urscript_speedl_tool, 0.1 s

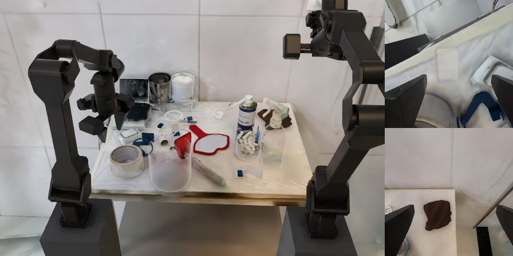R 328 448 952, 3 63 77, 100 0 -4, 86. L -246 684 907, -1 100 -1, 48 1 87, 69. Camera 741, 0 59 81, 100 0 0

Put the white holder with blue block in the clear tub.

speedl(in_tool([0.000, 0.000, 0.000, 0.00, 0.00, 0.00]), a=5) # right
rq_move(0) # right
speedl(in_tool([0.001, 0.005, 0.062, 0.05, 0.01, -0.01]), a=5) # left
rq_move(81) # left
